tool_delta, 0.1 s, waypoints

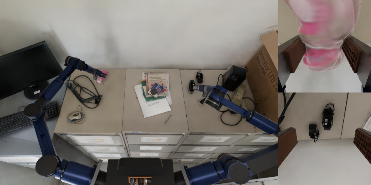R 419 937 615, 8 82 57, -99 1 13, 74. L -305 1040 810, 16 88 45, -94 0 35, 47. Camera 1134, -1 85 53, 100 1 0

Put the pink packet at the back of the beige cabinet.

R500500500500501501502 L487520515497500493494
